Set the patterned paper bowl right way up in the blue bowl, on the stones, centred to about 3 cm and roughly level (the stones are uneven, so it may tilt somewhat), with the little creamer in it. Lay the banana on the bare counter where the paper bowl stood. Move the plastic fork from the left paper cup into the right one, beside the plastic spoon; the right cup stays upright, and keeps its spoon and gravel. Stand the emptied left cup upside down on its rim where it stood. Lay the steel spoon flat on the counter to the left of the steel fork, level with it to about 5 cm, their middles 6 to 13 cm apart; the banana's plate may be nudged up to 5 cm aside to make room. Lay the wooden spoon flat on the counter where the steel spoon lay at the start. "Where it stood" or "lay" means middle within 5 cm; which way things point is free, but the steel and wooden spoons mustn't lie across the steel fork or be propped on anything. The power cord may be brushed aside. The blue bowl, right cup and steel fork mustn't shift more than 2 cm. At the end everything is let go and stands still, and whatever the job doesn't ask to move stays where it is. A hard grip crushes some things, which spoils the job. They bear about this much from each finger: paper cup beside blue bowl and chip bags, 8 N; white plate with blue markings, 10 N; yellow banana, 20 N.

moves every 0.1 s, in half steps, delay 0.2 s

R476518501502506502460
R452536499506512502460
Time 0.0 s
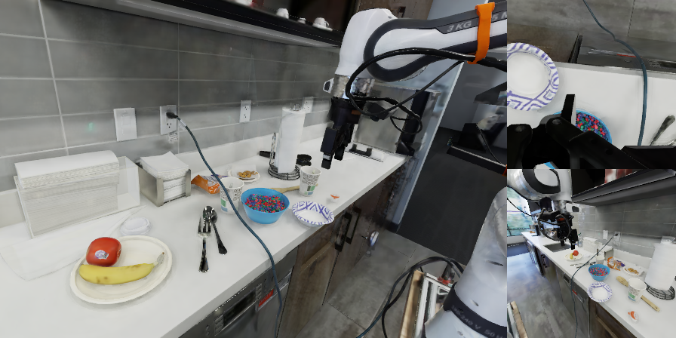C523 R561564404500600500441500419087e655480332

R444542499506514502460
R432554496508516502460
R426560498508518504460
R434552498508518504468
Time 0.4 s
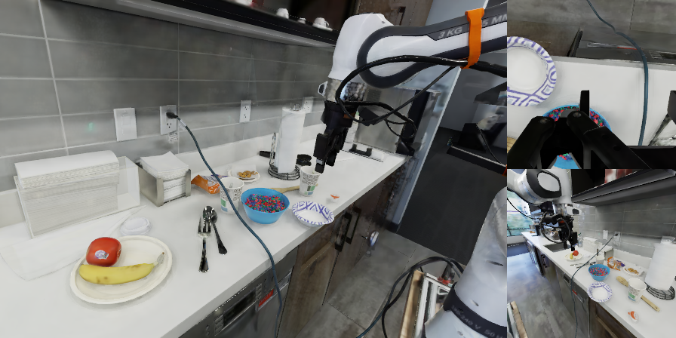C523 R555568404499600503437501422058e651479333

R432554498508518504477
R430556500508520504487
R438548501508518504495
R434550504508518504500
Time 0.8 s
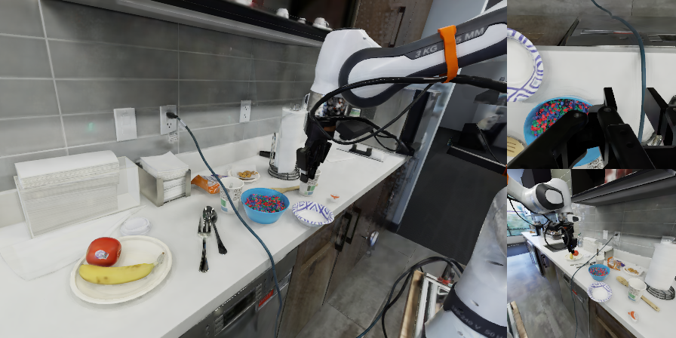C523 R543577403497600507430502428025e643477338

R429552508510520505500
R437544511510518505500
R431548510510518505500
R427550512510520505500
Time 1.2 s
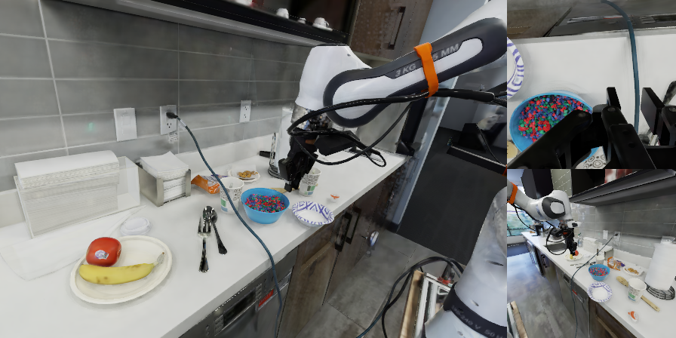C523 R535583403495599510425502434025e637477341

R435544515510518505500
R429548514510518505500
R425550514510520505500
R433544512510518505500
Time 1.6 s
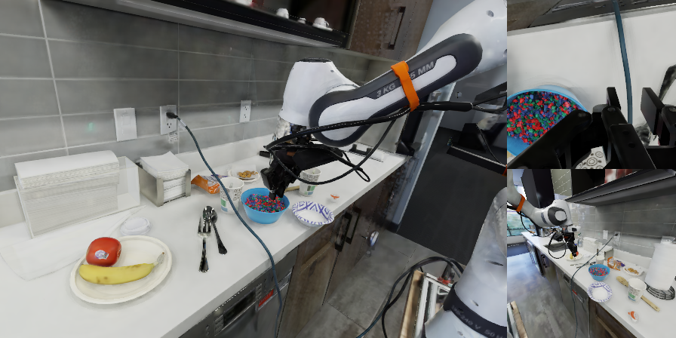C523 R526590403493599514420503440025e628477346

R427548512508518506500
R423552512508518506500
R431546512508516506500
R427550512508518506500
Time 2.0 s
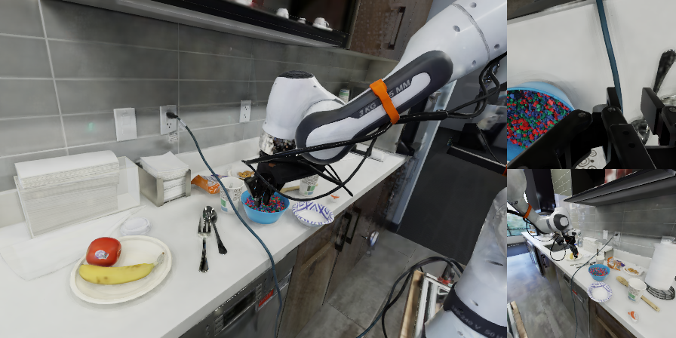C523 R515598403492598519415503448025e618479353

R427548510508518506500
R429544508508516508500
R446532505504512506500
R452528503504510506500
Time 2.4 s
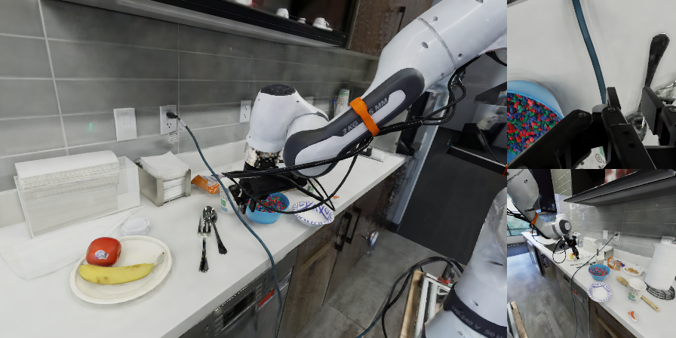C523 R507604404491597523411503454025e611482358

R460522504504508504500
R462520504506508504500
R466518504504508504500
R470516504504508504500
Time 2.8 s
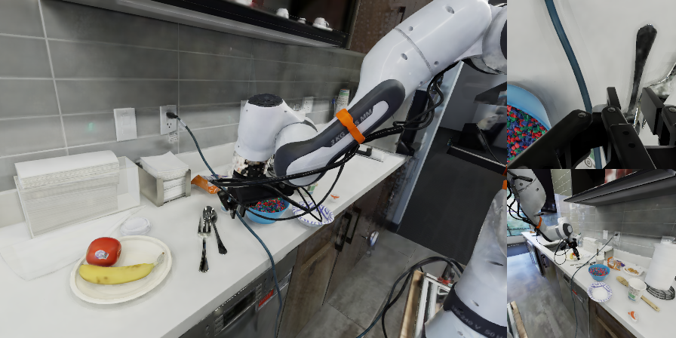C523 R502608404491597524409502458025e606484361

R474514507504506504500
R476514509504506504500
R478514509504506504500
R478514507504504504500
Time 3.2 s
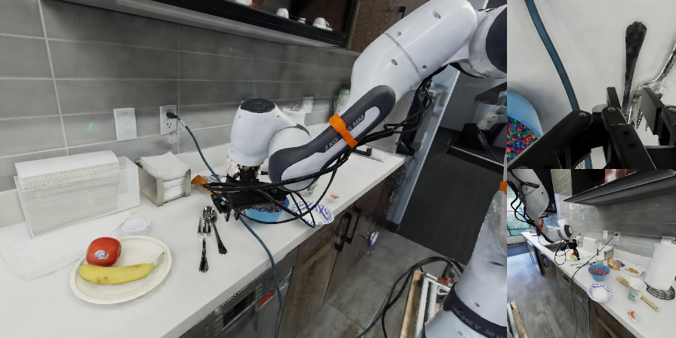C523 R498610404490596525408501460025e602486363

R484510507504504502500
R488506505
R492502506
R496500506
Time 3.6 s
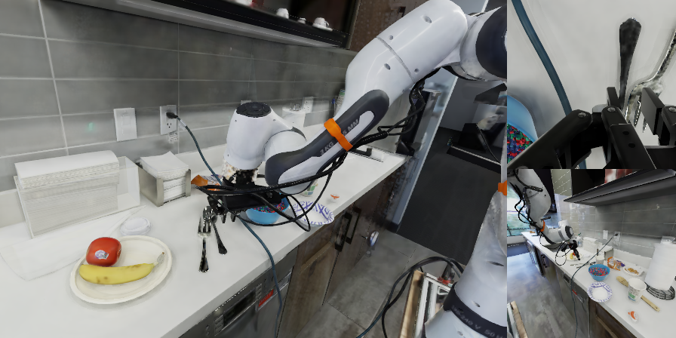C523 R496612404490596526408500462025e601487364

R498498506
R498500506
hold
hold
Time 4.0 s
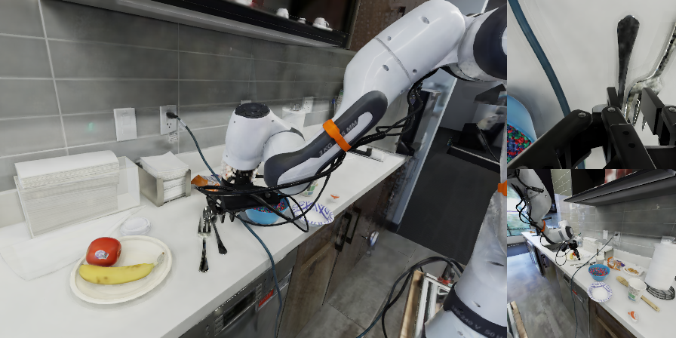C523 R496611404490596527407500462025e600488364

hold
hold
hold
hold
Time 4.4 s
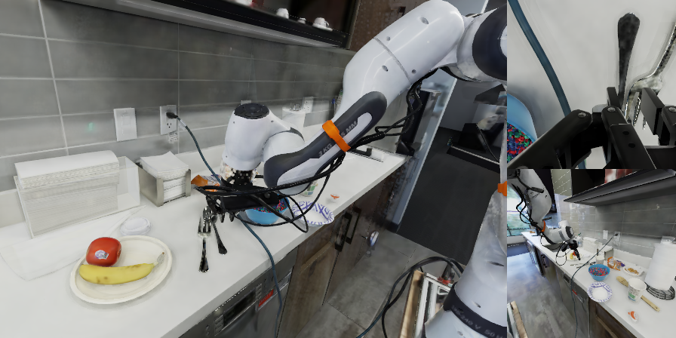C523 R496612405490596527407501462025e599488365

R492528506
R485556511
R481568515
R477586519
R475592523
R475582521
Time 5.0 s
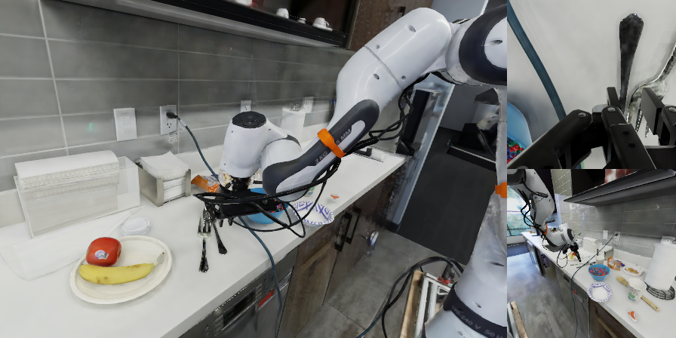C523 R494619406490596528407501462025e595491367

R477570519
R481556515
R485534511
R490516505
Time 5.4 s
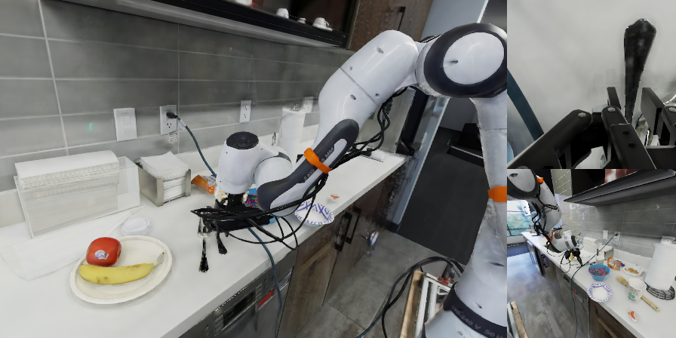C523 R492631409490596527407501462025e589497371

R492504504500500502476
R494496502500500502476
R498496500500500502479
R500498500500500502488
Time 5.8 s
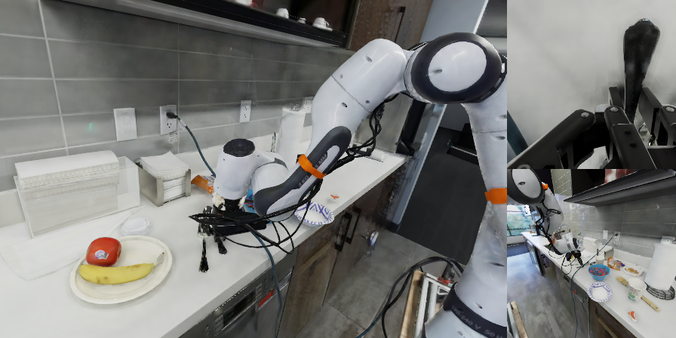C523 R491634410490596527407501462013e587500372

R502498500500500500488
R502498500500500500488
hold
hold
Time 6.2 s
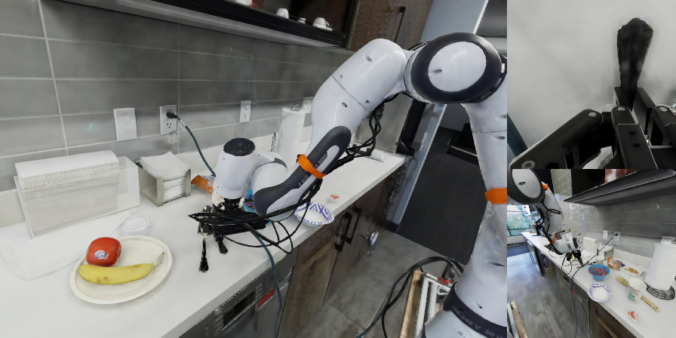C523 R491633410489596527407500462013e587500372

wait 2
R506494504
R509490511
R513488517500504500490
R517486523500506500490
R515472519500506500490
R513460513
R510446503
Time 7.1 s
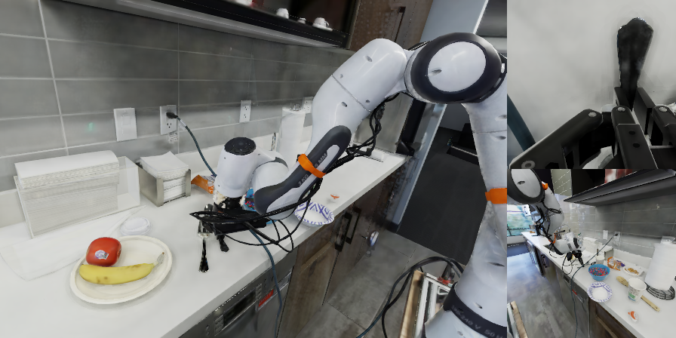C523 R491633413490595528407500464013e587499372

R510438495
R505428482496498496490
R502422470496492496490
R505440472496492494490
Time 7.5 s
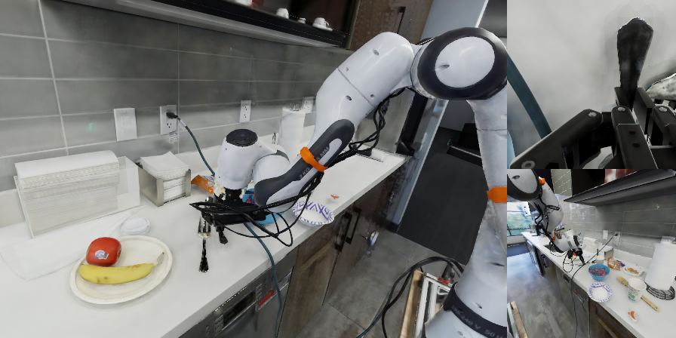C523 R490626414488595529406499465013e590497371

R511462481496494494490
R519484489494496494490
R521496491494498494490
R520500493494498494490
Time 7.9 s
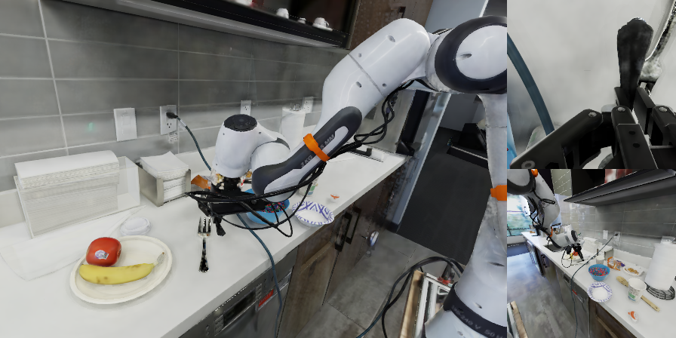C523 R488618412487595529407499463013e592494369

R519498491494498494490
R514496493496498496490
R510494495
R506494496
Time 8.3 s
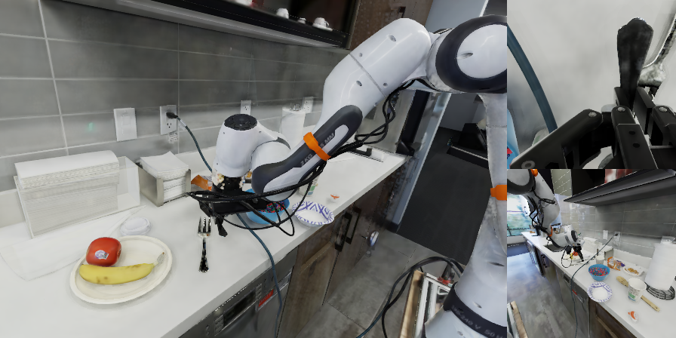C523 R490619411489596527407500463013e593494369

R504496498
hold
hold
hold
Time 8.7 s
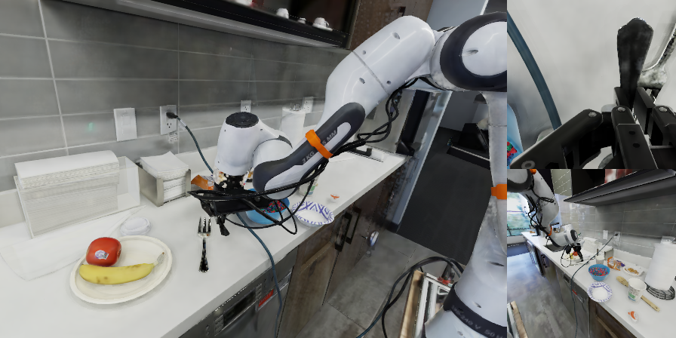C523 R491618411489596527407500462013e594493369

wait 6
R485504473
R473508446500504500490
R471510440
R464512424500506500490
R460514420500508500490
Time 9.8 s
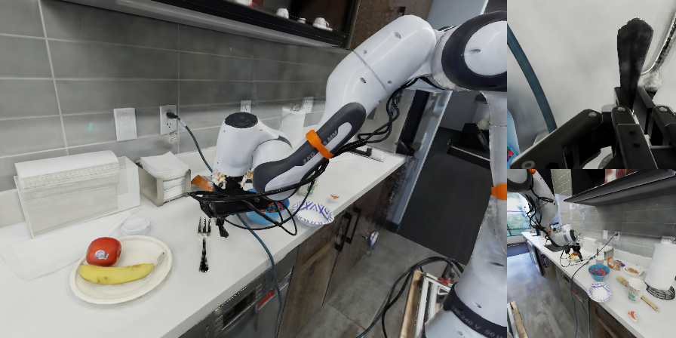C523 R489618406489596527408500462013e593493367

R461514436502508500490
R457514434502510500490
R454516431502510500490
R457516444504510500490
